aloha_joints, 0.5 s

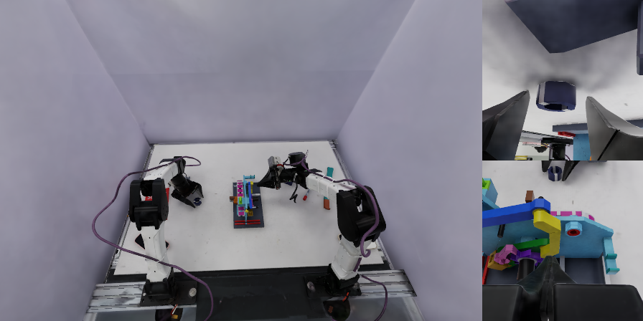R joints 13 111 71 -5 -73 -42, 379 -56 149, -1 98 -20, 100 1 -2, 0. L joints 0 130 96 -64 12 -54, 375 247 17, -13 -21 -97, 83 -56 1, 60. Camera -55 41 878, 62 -2 -79, -4 -100 0
[0.005, 2.266, 1.673, -1.116, 0.217, -0.947, 0.63, 0.230, 1.929, 1.238, -0.085, -1.267, -0.726, 0.00]

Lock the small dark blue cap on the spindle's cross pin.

[0.003, 2.269, 1.673, -1.114, 0.217, -0.950, 0.24, 0.230, 1.929, 1.238, -0.085, -1.267, -0.726, 0.00]
